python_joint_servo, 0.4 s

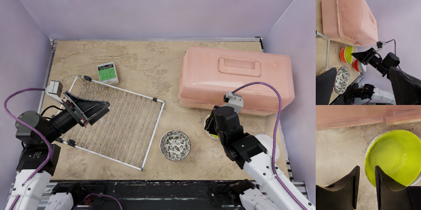R joints 23 63 39 -24 17 34, 276 -221 116, 68 -3 -73, -23 -96 -18, 24. L joints 1 52 35 10 46 -69, 279 160 287, 69 -72 -11, -12 -26 96, 83. Camera 79 -16 847, 34 1 -94, 0 -100 -1
right.servo_j([0.404, 1.105, 0.677, -0.417, 0.302, 0.589])
right.gripper.move(0.024)
left.servo_j([0.014, 0.914, 0.606, 0.180, 0.806, -1.207])
left.gripper.move(0.083)

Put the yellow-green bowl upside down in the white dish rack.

right.servo_j([0.405, 1.148, 0.620, -0.304, 0.293, 0.607])
left.servo_j([0.008, 0.989, 0.573, 0.313, 0.854, -1.267])
left.gripper.move(0.082)
